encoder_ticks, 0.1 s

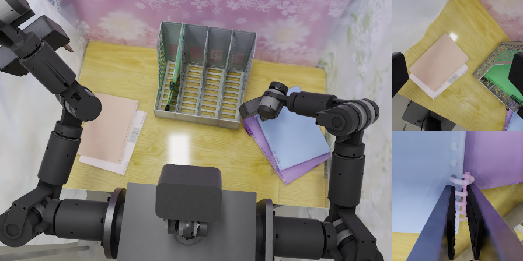R joints -147 -95 133 -90 -51 -43 40, 462 -211 22, 12 7 -99, -46 89 0, 8. L joints -25 107 43 59 -112 134 -4, 414 402 430, 30 -3 -95, 61 -76 22, 86. Camera -12 -12 1239, 30 2 -95, 8 -100 1
380,963,3556,1020,1473,1559,2505,8,1759,3264,2542,2725,778,3569,2006,86

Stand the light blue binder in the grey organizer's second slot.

380,963,3555,1019,1472,1560,2504,0,1759,3264,2542,2725,778,3569,2006,86
